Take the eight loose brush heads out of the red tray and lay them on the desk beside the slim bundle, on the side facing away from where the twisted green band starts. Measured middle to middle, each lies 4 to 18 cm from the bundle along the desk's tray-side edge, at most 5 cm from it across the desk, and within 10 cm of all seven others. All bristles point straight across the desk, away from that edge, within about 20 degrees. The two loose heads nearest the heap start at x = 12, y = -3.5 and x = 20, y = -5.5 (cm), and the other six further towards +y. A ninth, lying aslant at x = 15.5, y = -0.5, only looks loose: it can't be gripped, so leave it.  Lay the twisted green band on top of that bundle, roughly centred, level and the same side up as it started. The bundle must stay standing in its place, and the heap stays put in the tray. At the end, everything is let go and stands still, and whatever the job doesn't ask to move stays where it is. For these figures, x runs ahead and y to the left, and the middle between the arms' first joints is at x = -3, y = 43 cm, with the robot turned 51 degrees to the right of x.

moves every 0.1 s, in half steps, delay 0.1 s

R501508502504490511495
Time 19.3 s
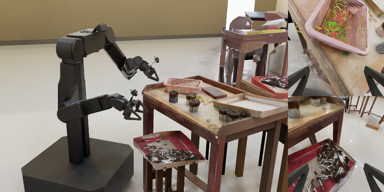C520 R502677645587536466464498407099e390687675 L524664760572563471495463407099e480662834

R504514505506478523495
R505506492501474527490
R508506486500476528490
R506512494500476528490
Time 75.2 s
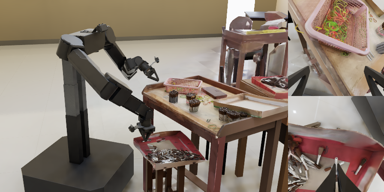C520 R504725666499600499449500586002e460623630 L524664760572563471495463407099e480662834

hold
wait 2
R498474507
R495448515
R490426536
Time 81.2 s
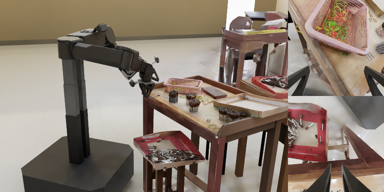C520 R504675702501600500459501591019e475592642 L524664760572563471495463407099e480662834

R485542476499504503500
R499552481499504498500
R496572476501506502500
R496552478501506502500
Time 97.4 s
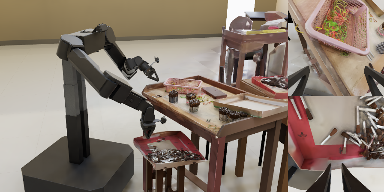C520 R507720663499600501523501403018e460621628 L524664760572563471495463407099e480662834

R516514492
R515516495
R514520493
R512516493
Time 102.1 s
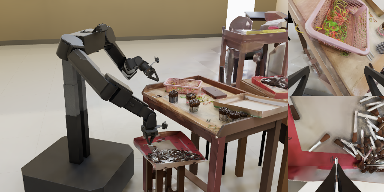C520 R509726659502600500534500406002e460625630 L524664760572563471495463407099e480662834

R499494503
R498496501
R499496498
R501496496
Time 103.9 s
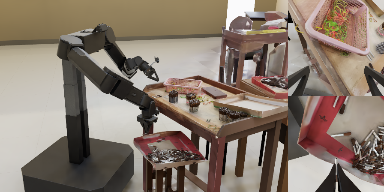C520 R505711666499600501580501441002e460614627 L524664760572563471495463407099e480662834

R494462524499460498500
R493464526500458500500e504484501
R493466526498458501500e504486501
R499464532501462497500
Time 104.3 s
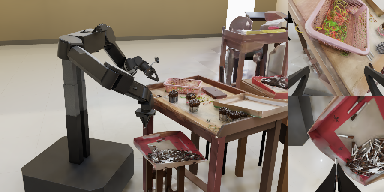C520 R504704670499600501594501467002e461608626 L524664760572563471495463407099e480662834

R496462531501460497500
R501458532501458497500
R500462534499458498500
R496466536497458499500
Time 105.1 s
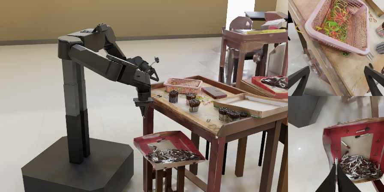C520 R500691678499600500597501523002e465599629 L524664760572563471495463407099e480662834

R499460539501458497500
R501458538501458497500
R498460537501458497500
R499460539501456497500
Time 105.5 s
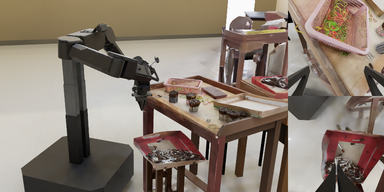C520 R498684683499600500587501549002e467596631 L524664760572563471495463407099e480662834

R501460542501458497500
R504460541501458497500
R504462541501458497500
R506462545502458499500
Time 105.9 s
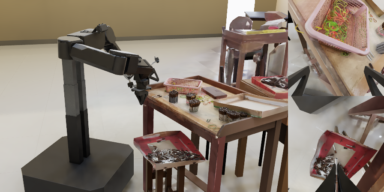C520 R498677689499600500569501572002e469593634 L524664760572563471495463407099e480662834

R506466547502458499500e526474535
R508470552504458499500e528458543
R510470539497454499500
R512474538498456501500
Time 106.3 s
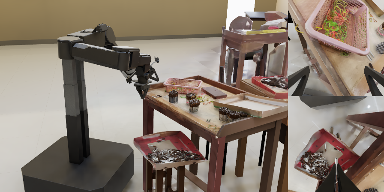C520 R500671696499600501546499589002e473589640 L524664760572563471495463407099e480662834

R516484537496458499500
R520486531493458498500e524422572
R525492527496458499500e521434569
R533496520493458498500
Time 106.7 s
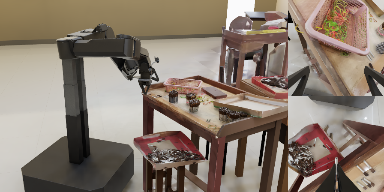C520 R504667704499600503517498599002e477577650 L524664760572563471495463407099e480662834

R534504517494462500500
R540506517495462498500
R544504516495462498500e514500533
R545504513496464499500e513510523
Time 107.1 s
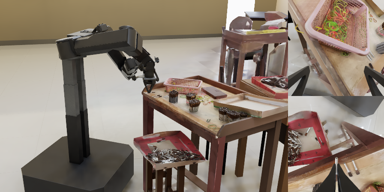C520 R510667708499600501486499599002e480571659 L524664760572563471495463407099e480662834

R542512521500466500500
R538522522497464499500
R535526519496468501500
R533528516496474501500e517548511
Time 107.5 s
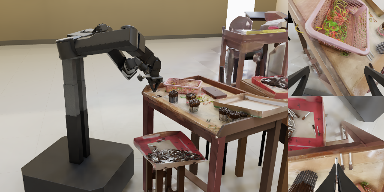C520 R517668713500600501459499591002e482572663 L524664760572563471495463407099e480662834

R529524509496484499500e513552495
R512528517505498502500
R513520506
R514518503
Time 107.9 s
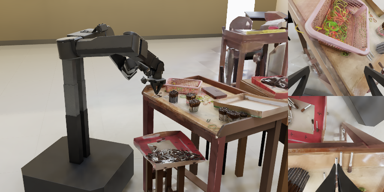C520 R521672715499600499450500586002e484579664 L524664760572563471495463407099e480662834

R510520505e506538494
R506520506e505542490
R498522511
R503518497
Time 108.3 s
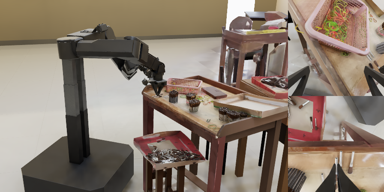C520 R522675716500600500449500586002e485584663 L524664760572563471495463407099e480662834

R506514494
R504512494
R502510495e500520494
R504508494498500501514e500518494
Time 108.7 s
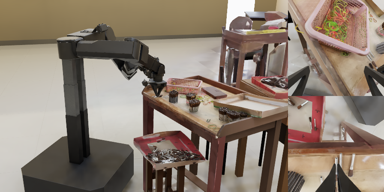C520 R522676716500600500449500586002e485586663 L524664760572563471495463407099e480662834

R501508497501502502509
R505506496500502500505
R505504496
R502504495
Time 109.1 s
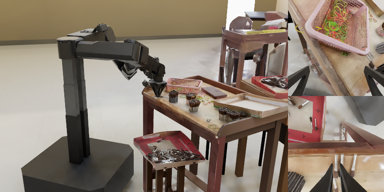C520 R522677716500600500449500586011e485587662 L524664760572563471495463407099e480662834

R501504497
hold
hold
hold
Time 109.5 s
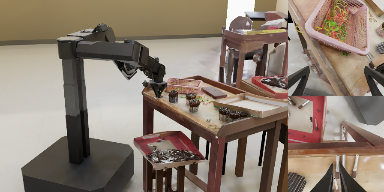C520 R523677715500600500450500586011e485587661 L524664760572563471495463407099e480662834

hold
R497478497
R494454494
R479450471501500497500
R466452455501502496500
R464472460
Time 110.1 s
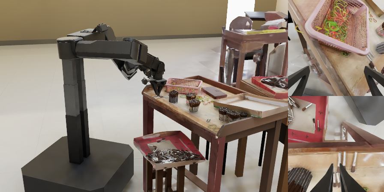C520 R521671712501600500451500587011e482584657 L524664760572563471495463407099e480662834

R460492461502498499510e473496448
R457502458501498497510e469506443
R451508448502500499507
R462536454503500501500
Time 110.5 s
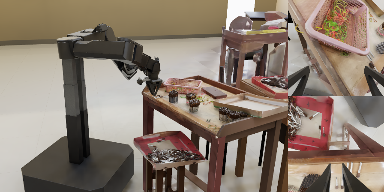C520 R515669702503600501452501588020e477583647 L524664760572563471495463407099e480662834

R472558470502498499500
R475574471
R480578475499500503500
R497574480e495566487
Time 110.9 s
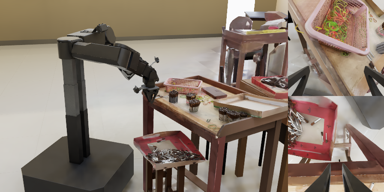C520 R511680695505600502452500588020e473590640 L524664760572563471495463407099e480662834

R505576483500502500500e497574491
R499550492505506502500
R510544488
R518552491501502496500
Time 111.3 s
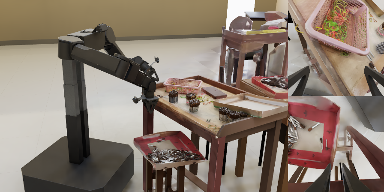C520 R511693693504600503453499588020e473602639 L524664760572563471495463407099e480662834

R516576490
R499556498e498552505
R507550502498500501500e499552509
R518554508505502496500
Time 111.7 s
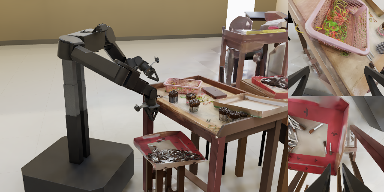C520 R513704690506600502454501589020e473610639 L524664760572563471495463407099e480662834

R518566498
R517566500
R519558506499500498500
R516552503e501544521
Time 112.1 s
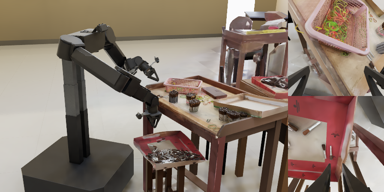C520 R517715689508600504456499590020e472618641 L524664760572563471495463407099e480662834

R505530502e497530510
R507522508
R517516511
R518520508
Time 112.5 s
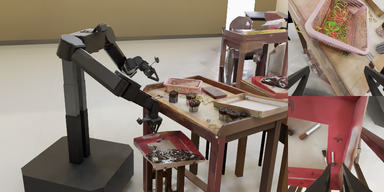C520 R518722687508600503456500590020e472624644 L524664760572563471495463407099e480662834

R511520513
R507514514
R511510513
R509512514
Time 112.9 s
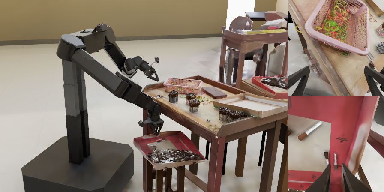C520 R519726687508600503457500590020e473627646 L524664760572563471495463407099e480662834

R509514514e500518513
R507514514
R506506517
R506498517
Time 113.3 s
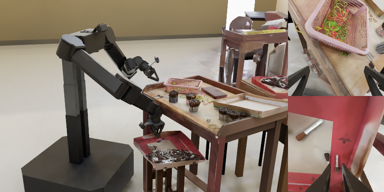C520 R521728686508600503457501590020e472629647 L524664760572563471495463407099e480662834

R506494517
R504496518
R504496518
R504496518
R505496513
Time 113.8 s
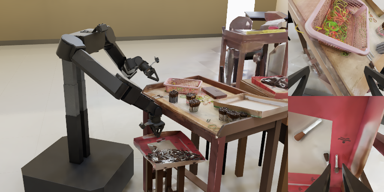C520 R521728687508600503456501590020e472629647 L524664760572563471495463407099e480662834

R502496506
R503496501
hold
R504512499501502497500
R508524497
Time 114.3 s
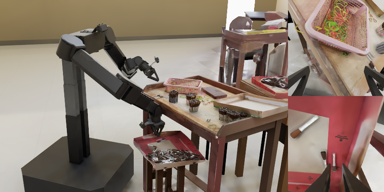C520 R521728689509600504456500590020e473630648 L524664760572563471495463407099e480662834

R503532497
R498534501
R496526501
R497520499
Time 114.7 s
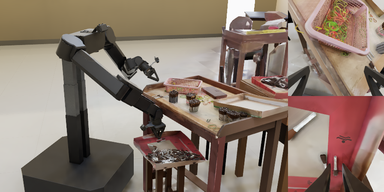C520 R523732689509599505457500590020e473632650 L524664760572563471495463407099e480662834

R497516497
R495516498
R495512498499500503495
R494510500499500503495
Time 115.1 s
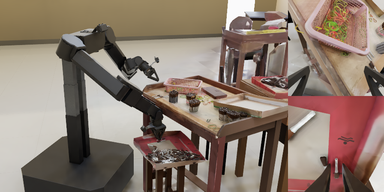C520 R523734688510599504457500590019e473633651 L524664760572563471495463407099e480662834

R496508499498500501491
R494506500500500500493
R492508501501500502494
R492506501499500503495
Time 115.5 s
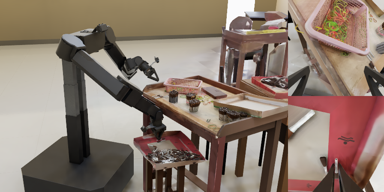C520 R523734688509599504457500590005e473633652 L524664760572563471495463407099e480662834

R496504499
R496504501
R496504501
R496504501
R494486500500500500505
R493468498
